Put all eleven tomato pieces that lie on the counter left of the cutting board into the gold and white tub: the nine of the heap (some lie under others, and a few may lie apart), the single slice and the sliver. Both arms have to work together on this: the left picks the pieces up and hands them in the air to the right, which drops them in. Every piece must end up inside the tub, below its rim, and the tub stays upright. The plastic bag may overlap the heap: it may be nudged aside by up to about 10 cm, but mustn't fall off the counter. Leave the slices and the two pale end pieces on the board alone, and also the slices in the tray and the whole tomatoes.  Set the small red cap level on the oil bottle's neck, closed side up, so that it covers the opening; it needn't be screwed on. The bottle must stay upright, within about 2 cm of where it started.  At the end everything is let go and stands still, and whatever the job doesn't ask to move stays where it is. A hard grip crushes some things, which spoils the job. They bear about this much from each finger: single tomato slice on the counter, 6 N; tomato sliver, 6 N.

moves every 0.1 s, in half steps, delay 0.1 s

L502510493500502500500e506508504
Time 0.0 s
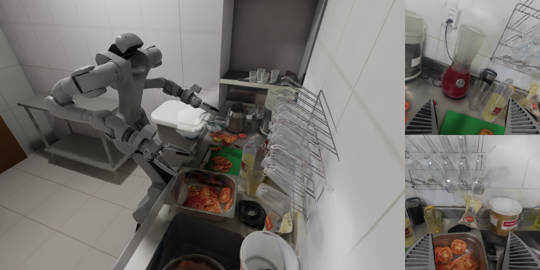C534 R479644407588539471470498405119e333602478 L522643522587535466476470408120e366603568

L504538475500506504500e520528514
L510574452499512509500e545556528
L517606432500518513500e572578539
L528628426503522514500e598592547
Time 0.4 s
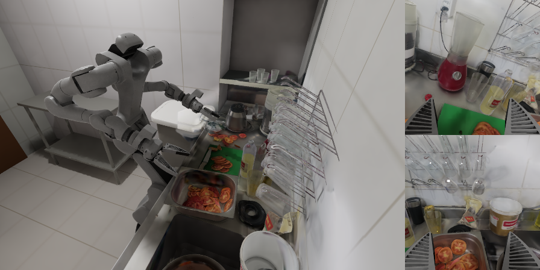C534 R479644407588539471470498405119e333602478 L523654516584539461472469409120e372610571

L546640434510524515500e625596550
L567646456518524515500e652592548
L595638486524520512500e671578545
L620620526529514510500e680556542
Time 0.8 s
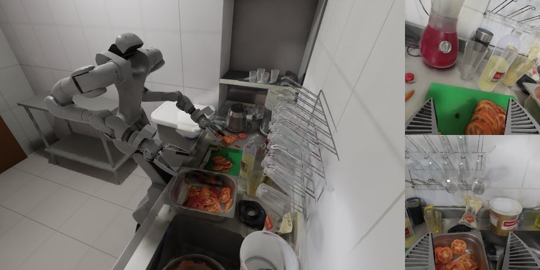C534 R479644407588539471470498405119e333602478 L532684505571552453461473412120e397627581

L643592562534508506500e680534538
L656560592536500504500e669510531
L653530607530496501500e650492525
L635506606526494501500e625482520
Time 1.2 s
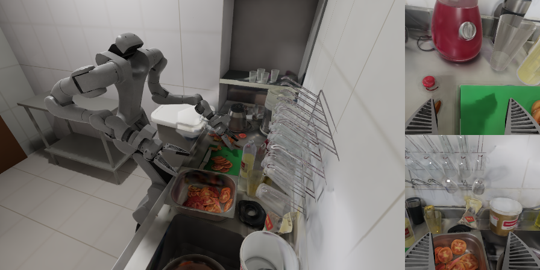C534 R479644407588539471470498405119e333602478 L558703518566566464459491409120e430633588

L606492591519492499500e593480515
L567486558513494500500e557484509
L526492524e525492504
L506498504
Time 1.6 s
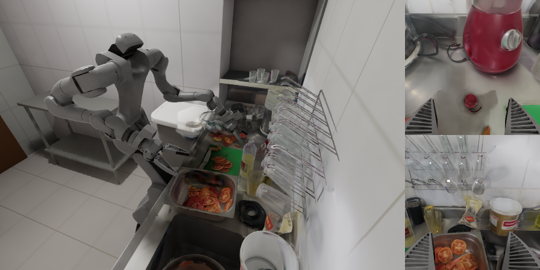C534 R479644407588539471470498405119e333602478 L576702533567570475463502407120e446630590

hold
hold
hold
L511518496500500500460
L522530490500500500460
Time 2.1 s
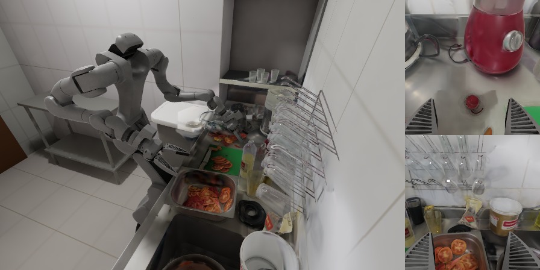C534 R479644407588539471470498405119e333602478 L577703533567570475463502407109e447630590

L523516494499500498460
L522512496499500498470
L519518495499500498480
L518516496
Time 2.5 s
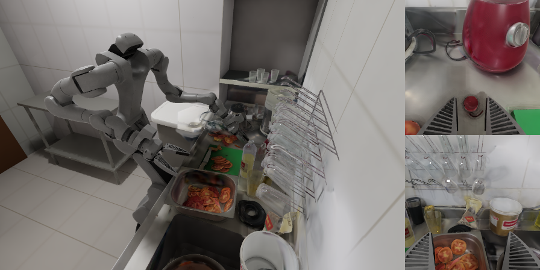C534 R479644407588539471470498405119e333602478 L580709532566571475463501407046e451631588

L514512497
L509512497
L506510498
L506508498
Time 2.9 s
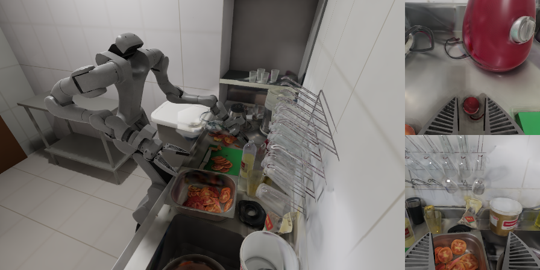C534 R479644407588539471470498405119e333602478 L581712531566571475463501407045e452631587

L506504500
L504504499
L504506499
L504508499
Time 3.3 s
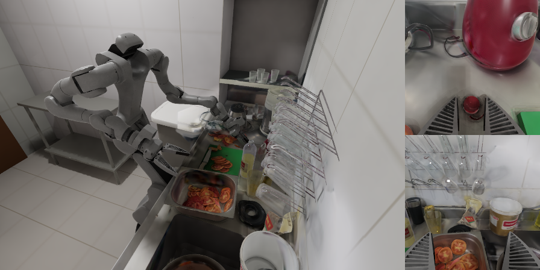C534 R479644407588539471470498405119e333602478 L581714531566570475463501407045e453631587

L504502500
L504498499
L504496499
L504496499
L504496499
L504496499
hold
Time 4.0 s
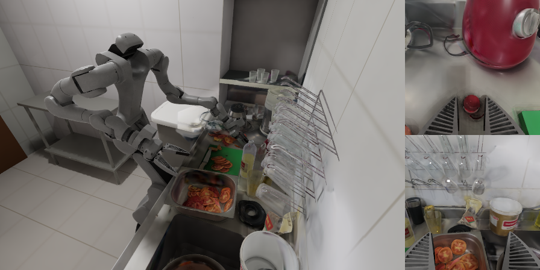C534 R479644407588539471470498405119e333602478 L582715531566570475463502407045e453631586

hold
hold
hold
L500500500500500500476
L500500500500500500476
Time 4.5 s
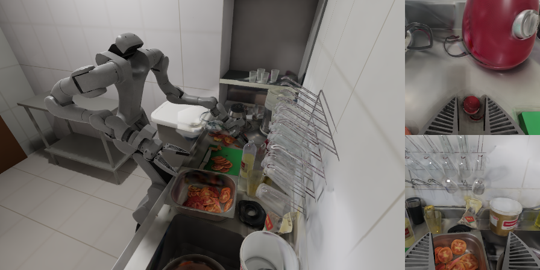C534 R479644407588539471470498405119e333602478 L582715531567570475463502407037e453631586

L500500500500500500491
L500500500500500500495
L500500500500500500495
L500500500500500500495
L496460500500500500505
L493420498
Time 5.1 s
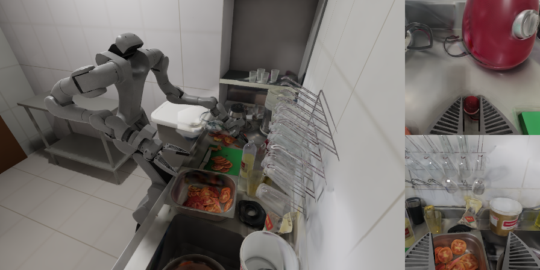C534 R479644407588539471470498405119e333602478 L582713531567570475463502407026e453631587

L479410472500512500500
L469416445500522500500
L463422430500526500500
L463426422499528498500
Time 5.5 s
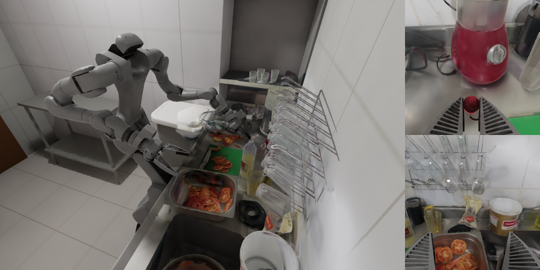C534 R479644407588539471470498405119e333602478 L579695524565569468454502411026e453628590

L462426416499530498500
L463426418500528500500
L466424419500526500500
L467424418500524500500e549470505
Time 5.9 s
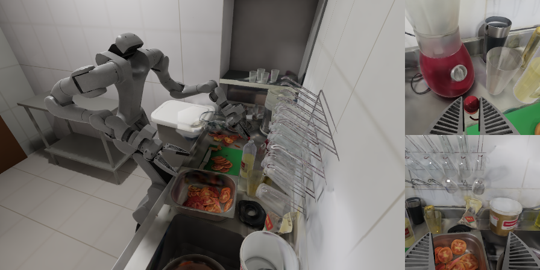C534 R479644407588539471470498405119e333602478 L571680507558568456438502422026e458624593

L466424419500522500500e556474496
L473422427502518499500
L471422421503516501500
L469418418503514501500
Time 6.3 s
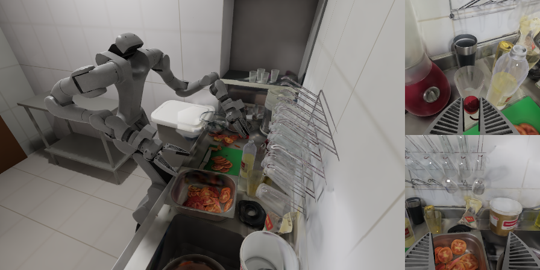C534 R479644407588539471470498405119e333602478 L563665490550568447427501432026e469619591

L482418434506510498500
L487422441506510498500e581428489
L497436458503508497500e560444488
L507448472
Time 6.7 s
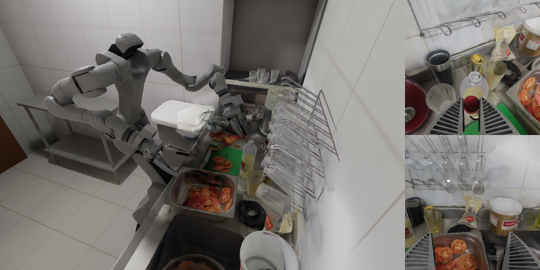C534 R479644407588539471470498405119e333602478 L556651474544570444420501439026e484609588

L501476485
L498494494e511484500
L496504501e507484506
L501500504
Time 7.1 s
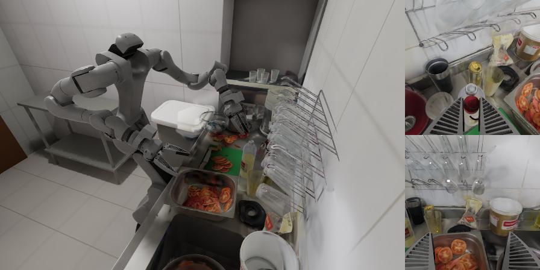C534 R479644407588539471470498405119e333602478 L557647471545569444420502440026e488605587

hold
L496502500
L496502501
hold
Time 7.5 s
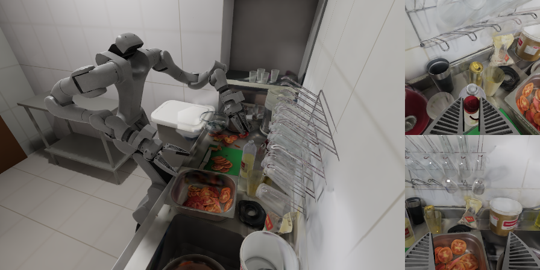C534 R479644407588539471470498405119e333602478 L557646471545569444420502440026e488605587

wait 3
L513504482
L522506468
L524498474e526470490
L523494476e527460498
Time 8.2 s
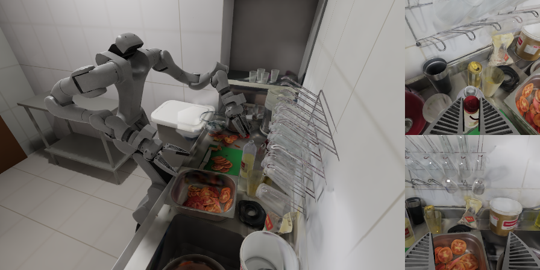C534 R479644407588539471470498405119e333602478 L558649468543570444420501440026e491604585

L529492485
L524494485
L519496489e516470498
L514500491e517462504
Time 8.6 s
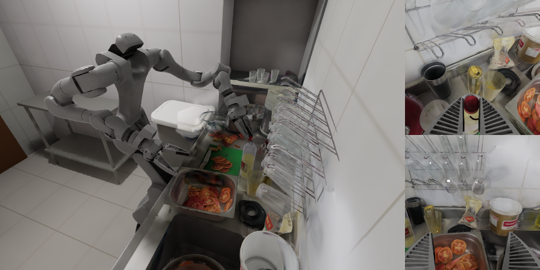C534 R479644407588539471470498405119e333602478 L561649464543570444420501440026e494600584

L518496497
L513500495
L509504497e509478501
L507506497e508472505
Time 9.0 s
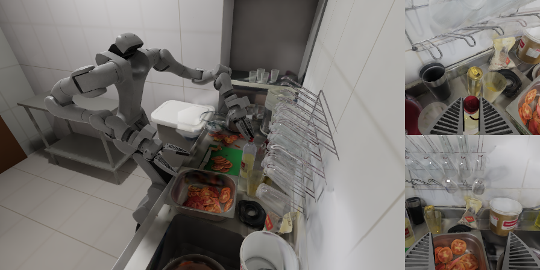C534 R479644407588539471470498405119e333602478 L562651462544570444420501440026e496595584

L511500502
L506502500
L504502500
L505500502
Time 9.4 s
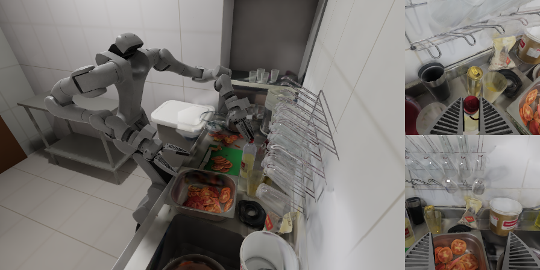C534 R479644407588539471470498405119e333602478 L563651462544570443420501440026e497593585

L505500502
hold
hold
hold
hold
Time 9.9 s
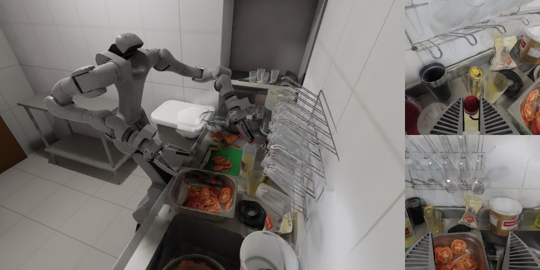C534 R479644407588539471470498405119e333602478 L563652462544570444420502440026e497593585

hold
L500500500500502500516
L500500500500502500516
L500500500500500500510
hold
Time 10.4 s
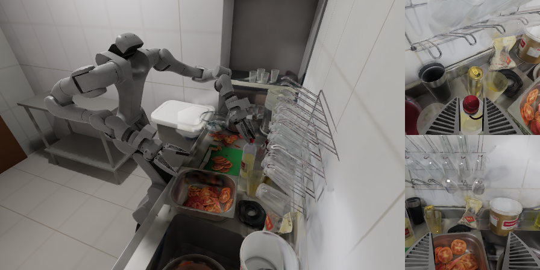C534 R479644407588539471470498405119e333602478 L563652462544570443420502440040e497592585

hold
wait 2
L491482510
L482464521
L473466536502500499540
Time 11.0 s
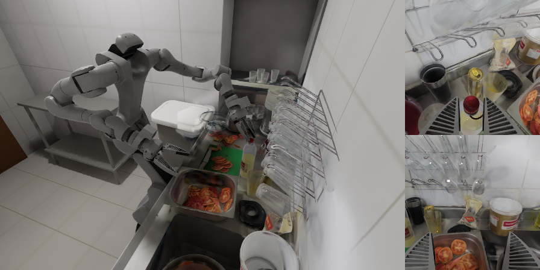C534 R479644407588539471470498405119e333602478 L563649463544569443420501440041e496591587

L467480542503500501540e479460542
L461496551503500501536e471458549
L470498556502498499518
L467518555502494506508
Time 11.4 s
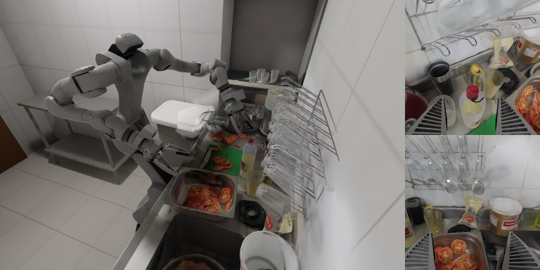C534 R479644407588539471470498405119e333602478 L557644472545569444421502439090e491585595

L470530558503490509500
L484536559504486511500
L492540558505482513500
L499540556506480515500e486510509
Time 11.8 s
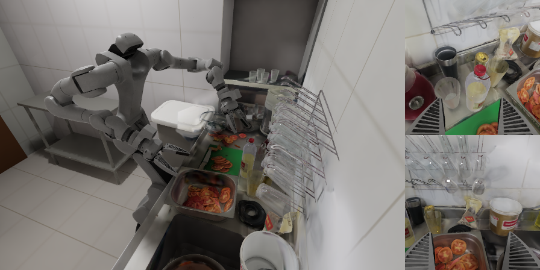C534 R479644407588539471470498405119e333602478 L553649483545573448426498433094e485580602

L503540554506480515500e487516505
L496548553504480516500
L497544555504480516500
L501542555506478515500
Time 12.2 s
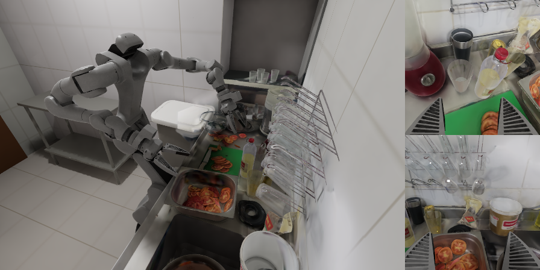C534 R479644407588539471470498405119e333602478 L554656493544579457437493423094e483581603

L505540554506476515500
L502538552504476516500
L503538554504478516500
L504540556504478516500
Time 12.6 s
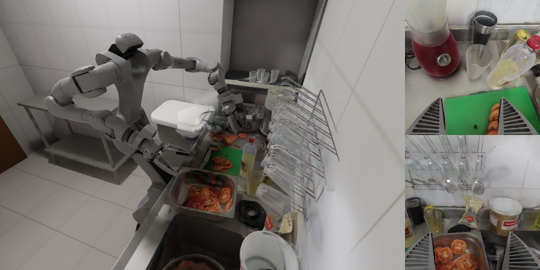C534 R479644407588539471470498405119e333602478 L555664504541585467451490414094e482580604

L503538554504476516500
L503538554506476515500
L503538554506478515500
L504536552504478516500
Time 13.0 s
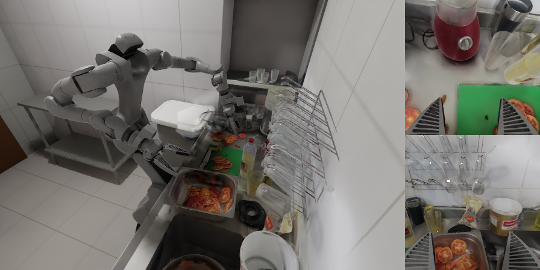C534 R479644407588539471470498405119e333602478 L556672515537590476467489406094e482580604

L505534549504476516500e509488497
L505534549504476516500e513476495
L518522555502476512500
L518522555502476512500
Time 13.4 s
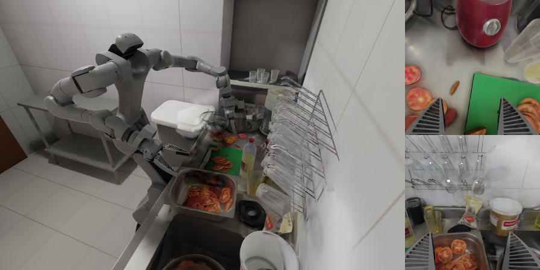C534 R479644407588539471470498405119e333602478 L555680525528595484484488402094e484578603

L509530554505476513500
L517522551504476511500
L524514549503476509500
L519520551502478512500
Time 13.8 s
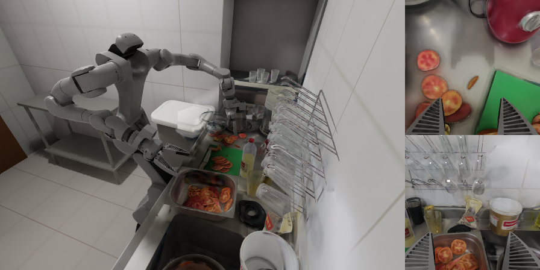C534 R479644407588539471470498405119e333602478 L555689536520598491501491400094e487575601

L523516549502478510500
L511526547502478512500
L512524543502480512500
L515508524502486506500
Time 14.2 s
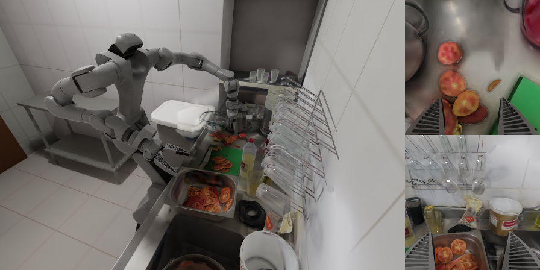C534 R479644407588539471470498405119e333602478 L557696548511599497517495402094e491574598

L513506519502490506500
L510510522500488506500
L510508522500490506500
L501510515500492506500
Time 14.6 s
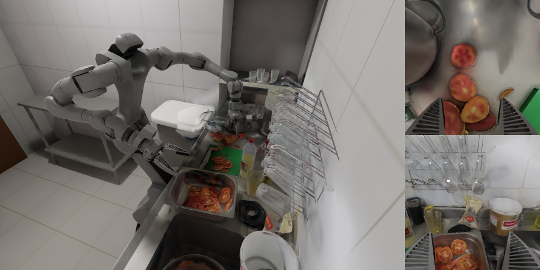C534 R479644407588539471470498405119e333602478 L559699554507600499527498404094e494573596

L503506509500494504500
L503506509499496503500
L498508507500496504500
L497508503
